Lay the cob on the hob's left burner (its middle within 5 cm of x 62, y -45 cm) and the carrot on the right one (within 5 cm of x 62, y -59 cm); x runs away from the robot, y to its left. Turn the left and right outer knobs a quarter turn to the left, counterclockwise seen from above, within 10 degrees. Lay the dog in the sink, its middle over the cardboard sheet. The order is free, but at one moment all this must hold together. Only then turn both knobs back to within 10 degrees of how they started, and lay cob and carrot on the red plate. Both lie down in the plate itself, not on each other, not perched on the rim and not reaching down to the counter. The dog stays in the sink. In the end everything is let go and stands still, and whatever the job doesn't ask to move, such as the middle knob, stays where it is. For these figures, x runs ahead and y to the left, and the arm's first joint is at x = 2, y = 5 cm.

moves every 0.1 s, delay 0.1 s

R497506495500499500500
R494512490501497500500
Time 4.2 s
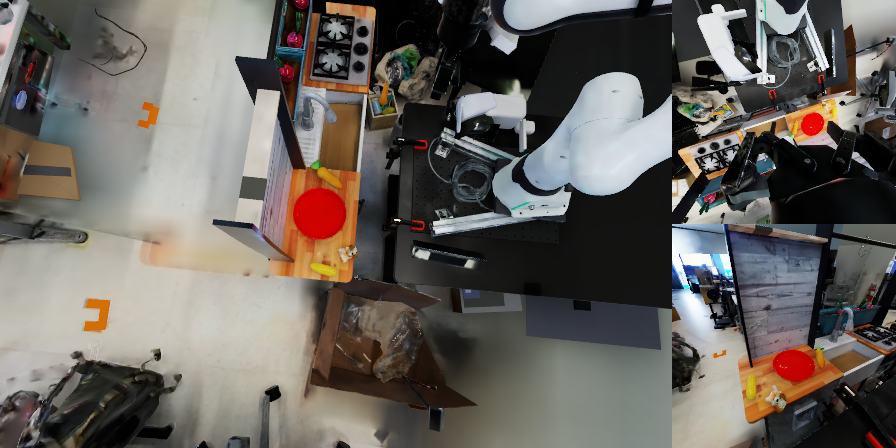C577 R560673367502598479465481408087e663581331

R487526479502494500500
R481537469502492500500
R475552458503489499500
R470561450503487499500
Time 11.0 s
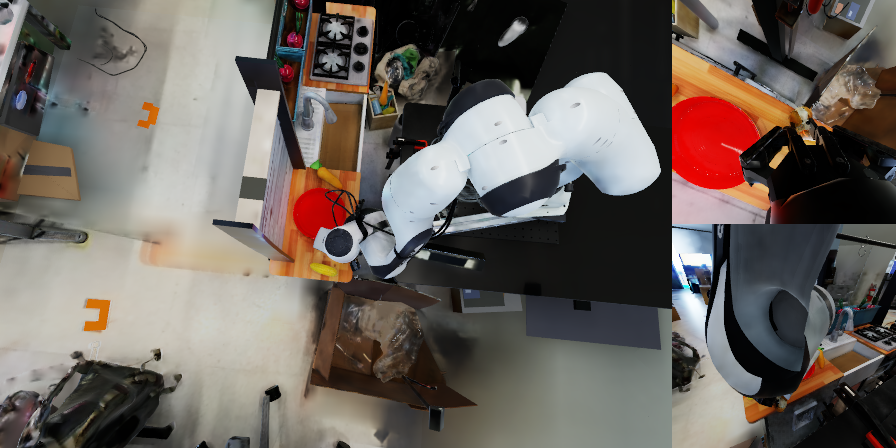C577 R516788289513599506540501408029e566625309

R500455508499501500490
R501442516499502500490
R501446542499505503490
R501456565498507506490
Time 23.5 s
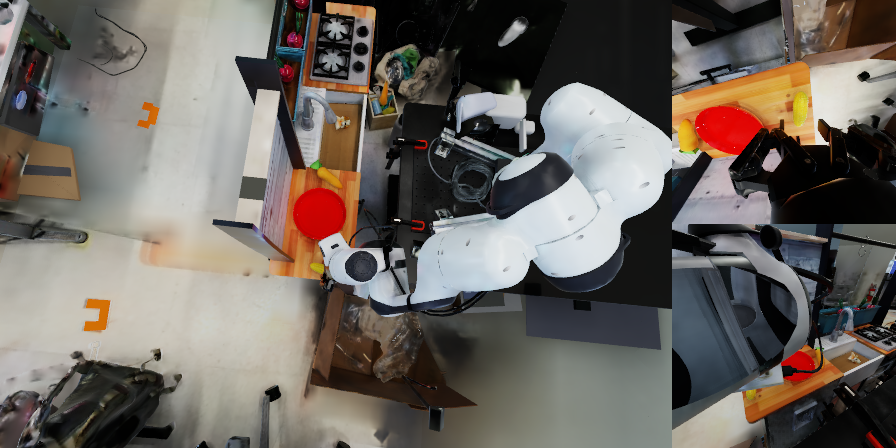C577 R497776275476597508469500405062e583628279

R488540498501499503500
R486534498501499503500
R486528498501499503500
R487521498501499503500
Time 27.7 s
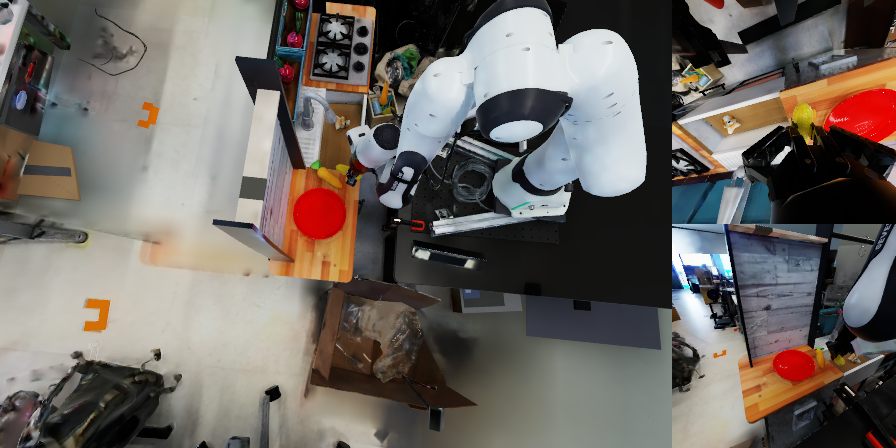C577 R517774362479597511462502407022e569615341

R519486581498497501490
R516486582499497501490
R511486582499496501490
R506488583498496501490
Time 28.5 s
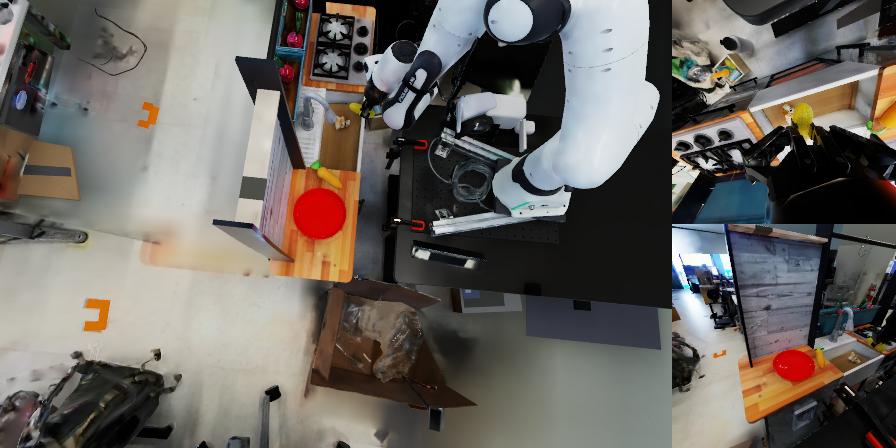C577 R526770418478597510459501409022e584615378

R463493587500497502490
R455494585500496502490
R450494585500496502490
R447494587500496501490
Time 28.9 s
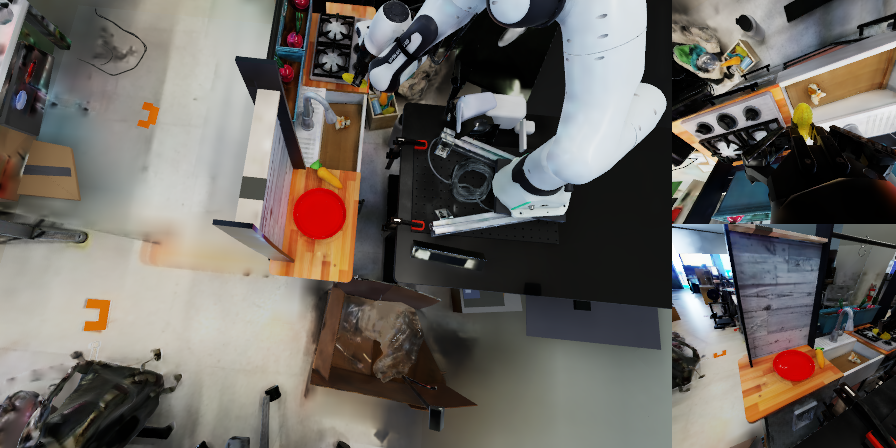C577 R517767443477597511458500409022e589622387

R449497584501497501490
R451499581501497502490
R460512563501497501490
R468523547501497501490
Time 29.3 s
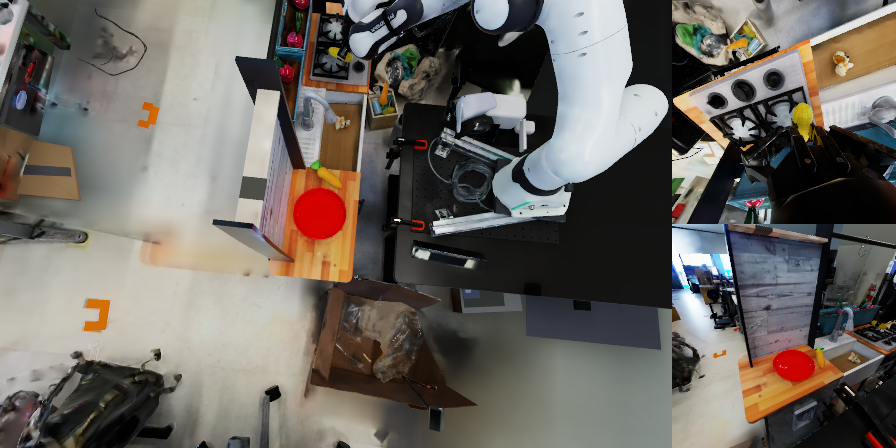C577 R506765466476596511458500409022e588635393

R478533529500496501490
R484537517500496501490
R488533510500496500490
R490526507501497500490
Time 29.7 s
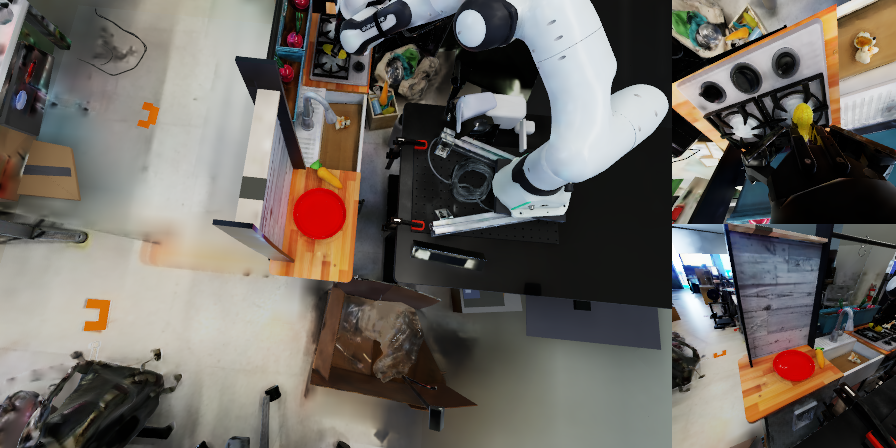C577 R503776471475596511458499409022e586648395

R490513507501496500490
R490503506501496500490
R492501503501496500534
R494500501500496499534
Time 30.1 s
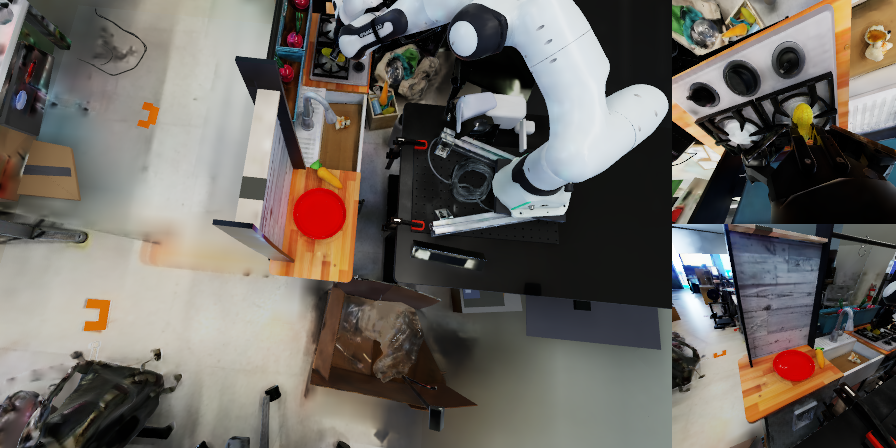C577 R501779473475596512457500410022e586655396

R495500500500496499534
R495499500500496499525
R495497501501497499516
R496496501501498499507
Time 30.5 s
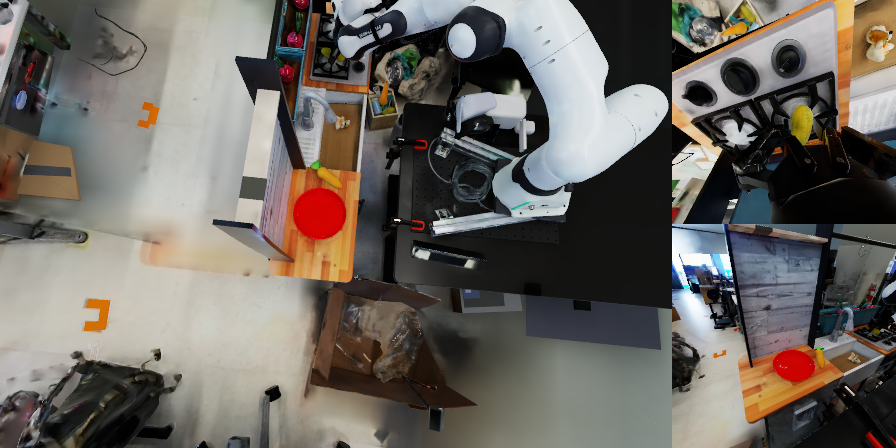C577 R501780472475596511459499409057e585656396

R498497501
hold
R502500501
R502501501
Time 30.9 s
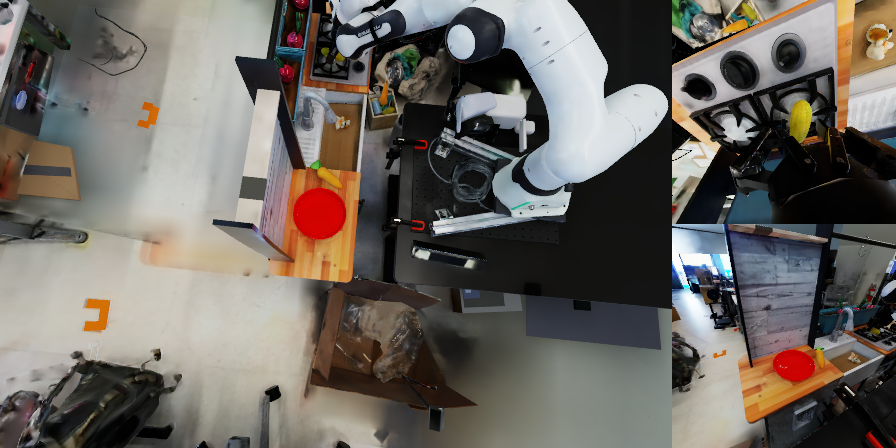C577 R499779472475596511461500408057e585656395

R502501501
R502500501
R502500501
R502500501
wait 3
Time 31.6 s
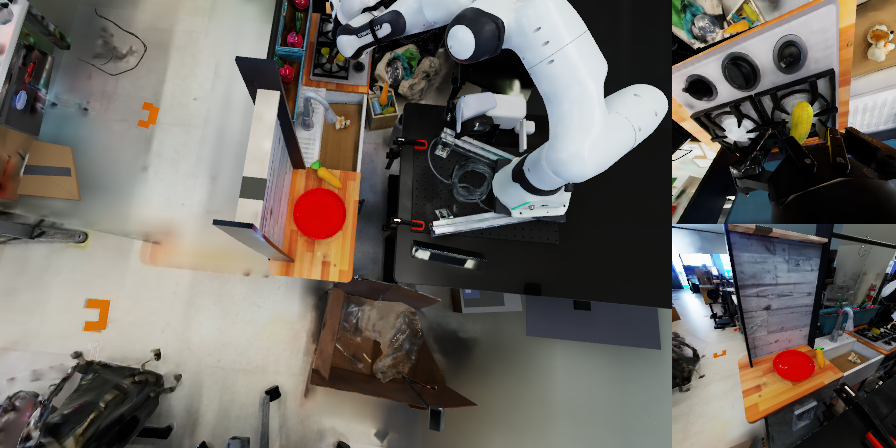C577 R500780473475596511461500408057e585655395

hold
R500487500
R500475500
R505466505500506501492
R512461509500512501492
R524469515499525502494
R533479521499536503500
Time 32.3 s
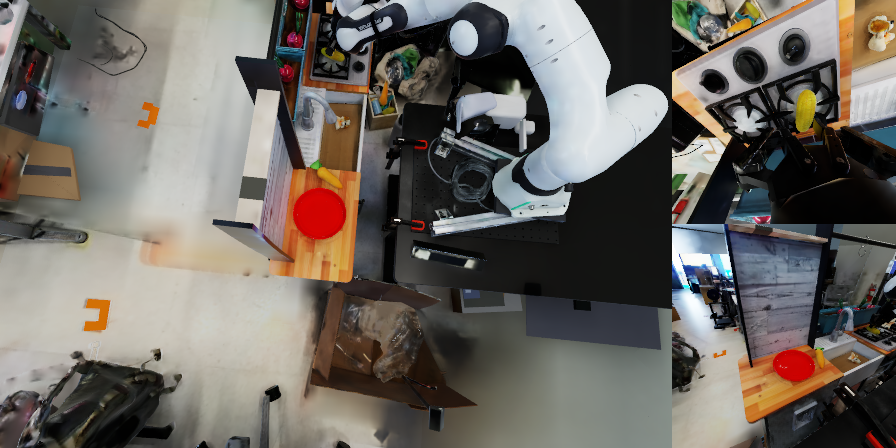C577 R501771478475596515452501412048e585652395

R541489528500547504500
R544495533500554505500
R545497537501558506500
R544497540502560507500
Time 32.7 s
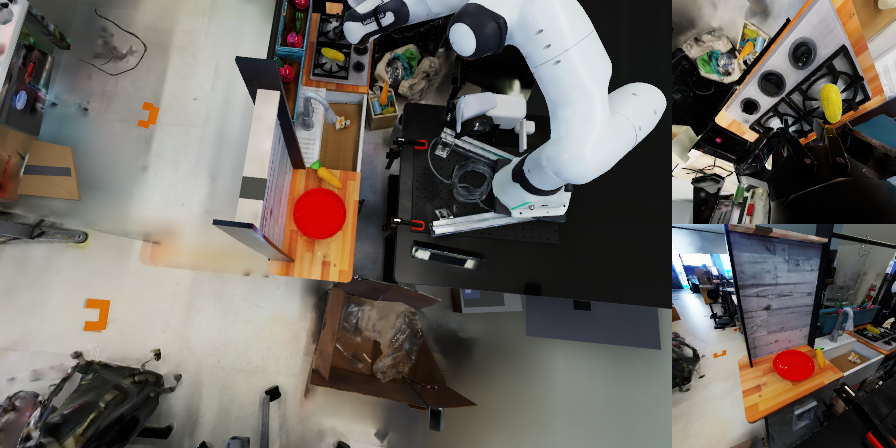C577 R513769490483595526416500446048e584649394

R542499542503560508500
R539503543503560508500
R530510536502550507500
R522516530502542506500
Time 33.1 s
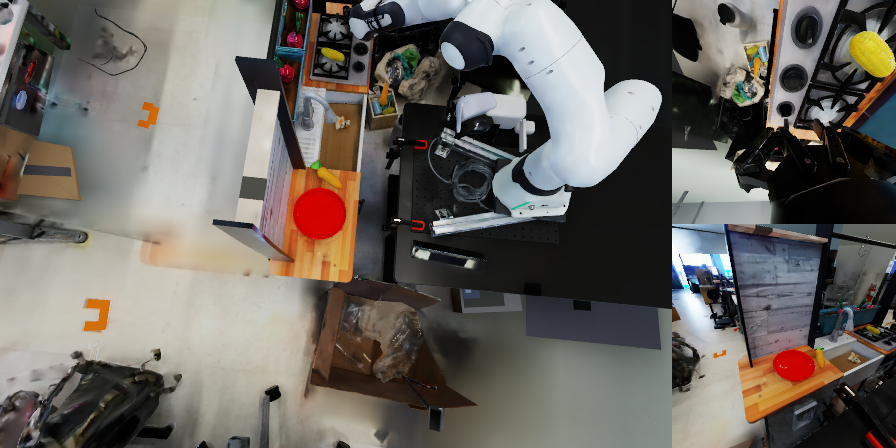C577 R528768503497593535400496503048e581653392

R510524520501526505500
R503530512500515503500
R498525506500507503500
R497517505500504503500
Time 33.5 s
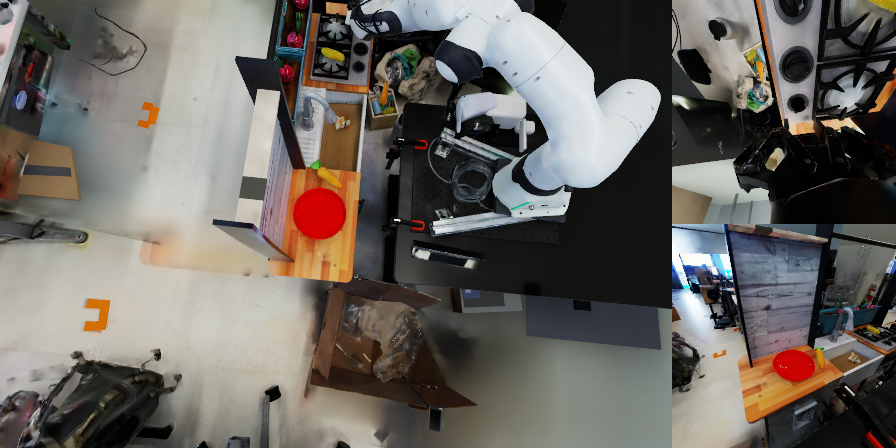C577 R531774507503593537403494523048e581662392

R498509504499503503500
R498503505499503503500
R499501504499503503500
R500501503499503503500
